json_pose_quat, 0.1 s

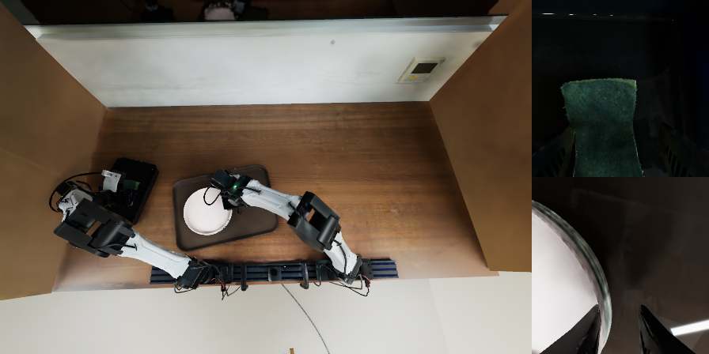R 256 153 37, 7 24 -97, 25 -94 -21, 30. L 318 582 29, 51 -20 -83, -25 -96 8, 69. Camera 21 32 913, 36 -1 -93, -3 -100 0
{"right": {"position": [0.256, 0.153, 0.037], "rotation": [0.115, -0.985, -0.121, -0.052], "gripper": 0.030}, "left": {"position": [0.318, 0.582, 0.029], "rotation": [0.076, 0.951, -0.110, 0.279], "gripper": 0.069}}

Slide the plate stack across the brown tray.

{"right": {"position": [0.264, 0.119, 0.043], "rotation": [0.116, -0.983, -0.129, -0.059]}, "left": {"position": [0.319, 0.593, 0.097], "rotation": [0.038, 0.945, -0.125, 0.299], "gripper": 0.070}}
